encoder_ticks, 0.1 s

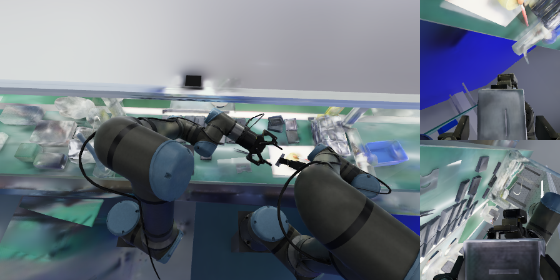R joints -133 -88 -136 -107 159 87, 248 -324 202, 38 91 -18, -41 34 85, 77. L joints -116 -107 -124 -37 18 -59, 262 -306 203, -38 -87 -32, 69 -50 53, 73. Camera -135 -45 1023, 49 1 -87, 4 -100 1
534,1050,502,835,3857,3038,77,732,829,641,1624,2254,1381,73

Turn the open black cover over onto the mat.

534,1050,502,835,3857,3038,67,721,815,643,1667,2255,1349,72
